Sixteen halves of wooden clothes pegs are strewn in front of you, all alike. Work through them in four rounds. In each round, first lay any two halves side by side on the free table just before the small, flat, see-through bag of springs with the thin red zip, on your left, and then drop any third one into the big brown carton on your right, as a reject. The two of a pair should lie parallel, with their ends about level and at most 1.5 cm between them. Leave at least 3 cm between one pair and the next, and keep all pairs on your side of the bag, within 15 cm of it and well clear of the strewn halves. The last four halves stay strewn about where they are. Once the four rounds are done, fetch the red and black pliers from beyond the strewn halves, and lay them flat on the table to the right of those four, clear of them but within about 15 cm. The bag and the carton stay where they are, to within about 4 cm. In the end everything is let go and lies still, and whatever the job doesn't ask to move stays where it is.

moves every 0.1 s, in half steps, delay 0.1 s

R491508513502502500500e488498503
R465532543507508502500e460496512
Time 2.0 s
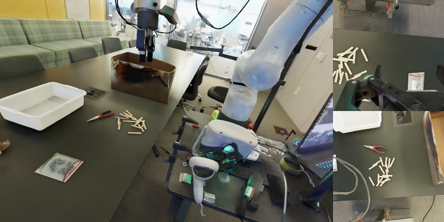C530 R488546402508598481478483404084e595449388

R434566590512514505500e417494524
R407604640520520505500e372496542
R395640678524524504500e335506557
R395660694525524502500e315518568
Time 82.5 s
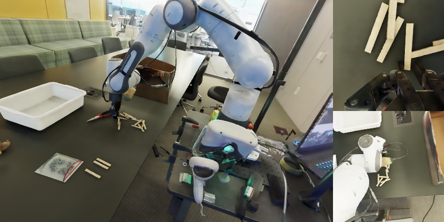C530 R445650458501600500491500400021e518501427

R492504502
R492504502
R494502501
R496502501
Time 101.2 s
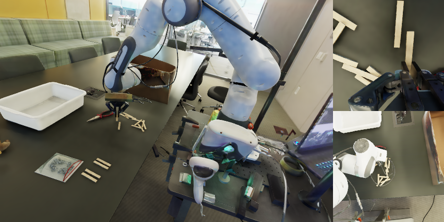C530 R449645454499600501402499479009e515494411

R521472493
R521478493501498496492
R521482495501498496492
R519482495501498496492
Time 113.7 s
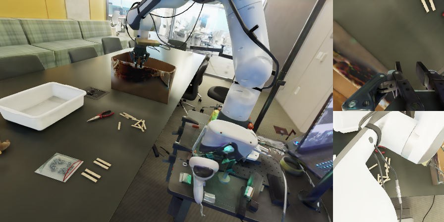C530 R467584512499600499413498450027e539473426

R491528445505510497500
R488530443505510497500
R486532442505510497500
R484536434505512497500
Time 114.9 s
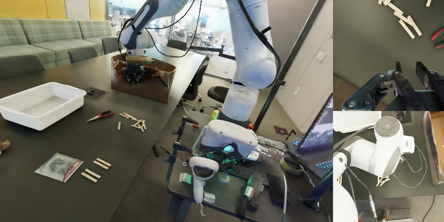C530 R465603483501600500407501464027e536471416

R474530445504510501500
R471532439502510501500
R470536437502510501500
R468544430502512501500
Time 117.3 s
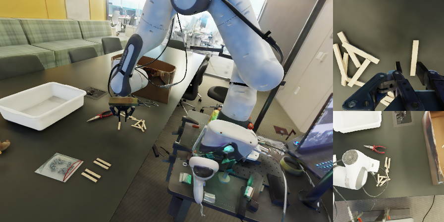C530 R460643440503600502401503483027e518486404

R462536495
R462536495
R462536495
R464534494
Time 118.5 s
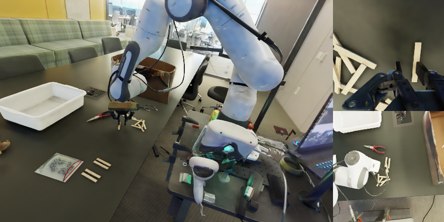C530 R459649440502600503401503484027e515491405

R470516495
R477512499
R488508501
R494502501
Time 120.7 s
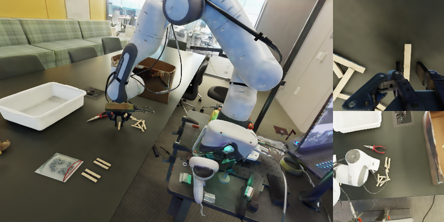C530 R455651440501600501401501485027e514494406

hold
hold
hold
R502502500500500498473
R502502500500500498473
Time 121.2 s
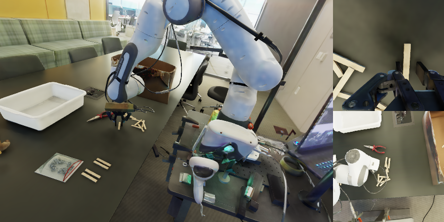C530 R455651440501600501401501485026e514493406

R500502500500500500477
R500500500500500500486
R499492502500500500492
R499484502500500500492
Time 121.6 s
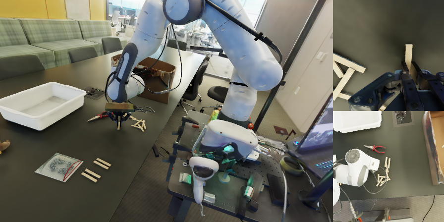C530 R455651440501600501401501485009e514493406

R500470500500500500492
R500458500
R502452500
R503450497
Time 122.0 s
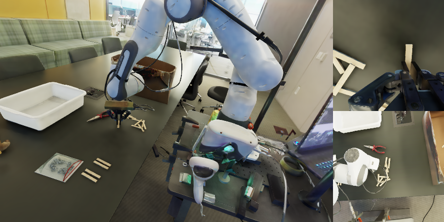C530 R455647440501600501401501485009e515491405

R505456497
R507464496
R508478498
R506488499
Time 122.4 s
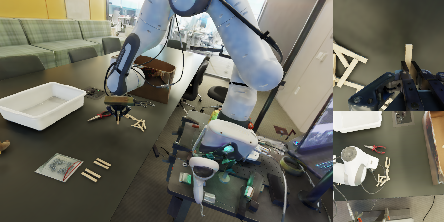C530 R455641440501600501401501484009e517487404

R504494499
hold
hold
hold
R500488492500496500492
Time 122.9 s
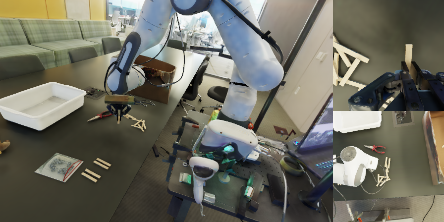C530 R455640440501600501401501485009e518486404

R498476484500492500492
R495474456500486500492
R491474430500480500492
R492480424500480500492
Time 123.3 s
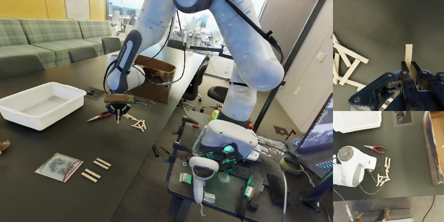C530 R455638437501600501402501481009e519484402

R491488414500478500492
R493492411500478500492
R490494410500476500492
R491496430500482502492
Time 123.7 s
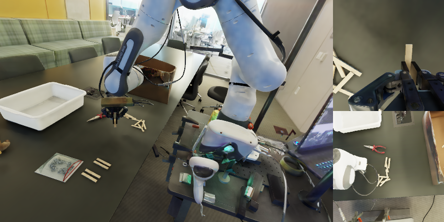C530 R453636424502600502405502469009e520482396

R489496429499480502492
R487498423499476502492
R485498413499472502492
R487498429499478502492
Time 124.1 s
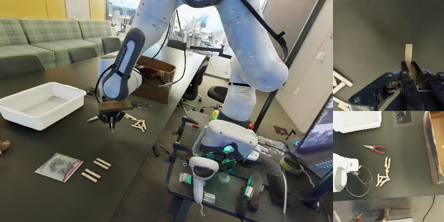C530 R452635412502600502409503459009e520481391

R486500425499476502492
R485500423499472504492
R483500414499468502492
R485500430499474504492
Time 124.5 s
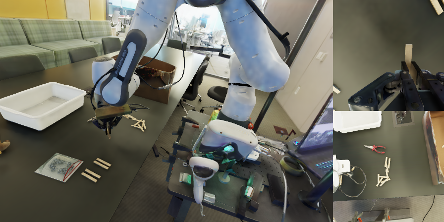C530 R451635400502600502414503449009e520480387

R482500426499472504492
R479500423499468504492
R476502411497464503492
R476502428497472503492
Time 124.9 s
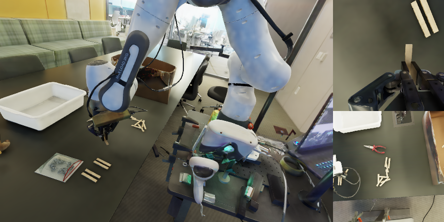C530 R450635389502600503422503438009e521480382

R473504424497472503492
R473506422499470502492
R472508410499466502492
R476510426498472500492
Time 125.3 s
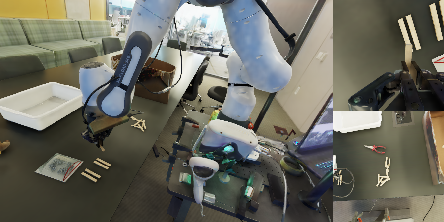C530 R448634377500600503431502428009e522480378

R475516422498474500492
R472522420498472500492
R470526411498470500492
R474526426498476499492
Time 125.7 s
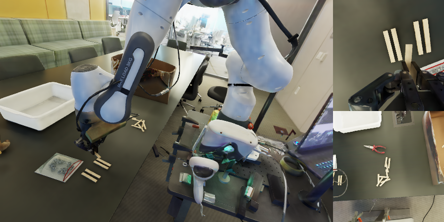C530 R447633366500600503440502420009e522481374

R473532422498476499492
R470538419498476499492
R468542411498474500492
R470550413498476500492
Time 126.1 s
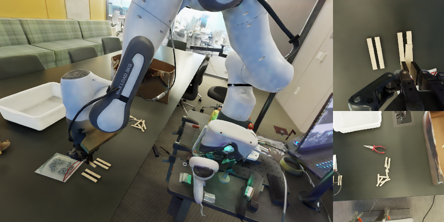C530 R446635355500600503449502414009e521484370

R473556422498478500492
R475556438498482499492
R475558459498486499492
R477556473498490499492
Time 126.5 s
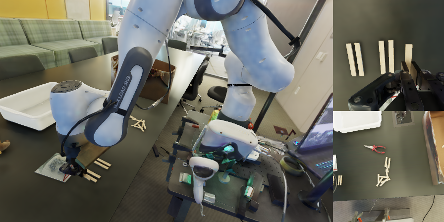C530 R444639344500600503457503410009e519488366

R479552480496492501492
R480548484496494501492
R482544484496494501492
R482540484496494501492
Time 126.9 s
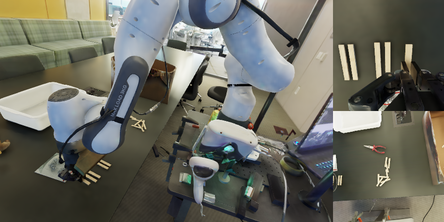C530 R444644343501600504458503409009e517493364

R482538484497494503492
R482538484497496503492
R482534484495496503492
R482534486495496503492
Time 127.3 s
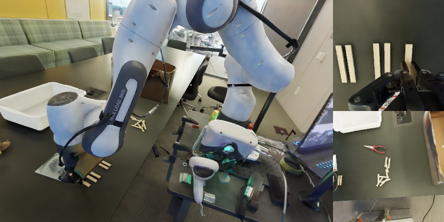C530 R444647343501600504459504409009e517495364

R482528486495496503492
R482526486495496503492
R482524484495496503492
R482522484495496503492
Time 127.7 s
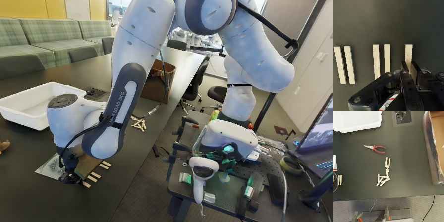C530 R444648343501600504459504409009e516496364

R482522486495496503492
R482522486495496503492
R485520487495498503492
R487516491
R493510496
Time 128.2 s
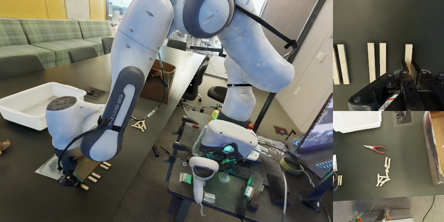C530 R442650342500600503460503408009e515498363

R496502499
hold
hold
R504498499
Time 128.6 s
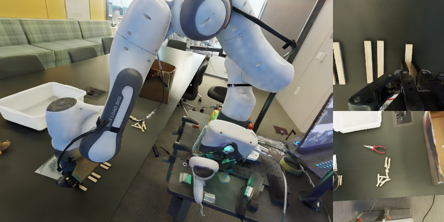C530 R441651341499600502460501408009e514499364

R504498499
R504498499
R504498499
R504498501
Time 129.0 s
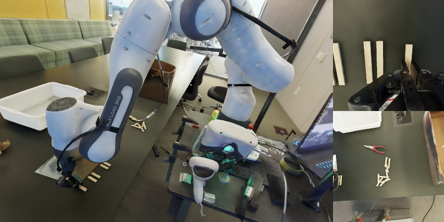C530 R441651341500600501460501408009e514499364

R504498501
R502498501
R502498501
R502498501
R502498501
R502498501
R502498501
hold
R502496501500500500514
R502496501500500500513
R502480500500500500513
R502464500
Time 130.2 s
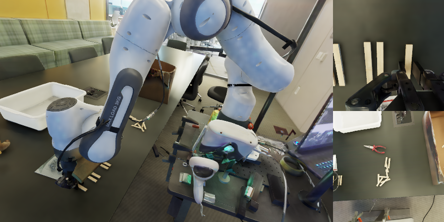C530 R441651341500600501460501408020e515499364

R506438517500490500500
R514416534502480500500
R527420561501474498500
R537430584501472498500
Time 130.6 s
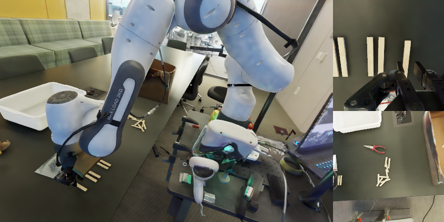C530 R441645342498600501465500406022e516494366

R543444599503472497500
R536462578501480498500
R535472574502478500500
R536478571500474500500
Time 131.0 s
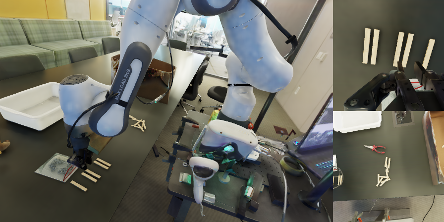C530 R445638355500600501476501403022e519485372

R538480581500470500500
R528482565500476500500
R527484569500476502500
R528484571499472502500
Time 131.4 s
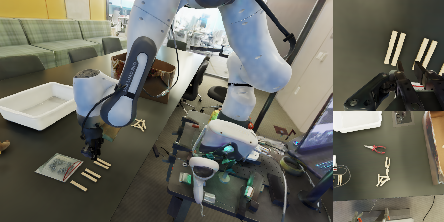C530 R450636366500600502487502401022e521482378

R532486581499468502500
R526486564498476500500
R525486568500474502500
R525486570500472502500
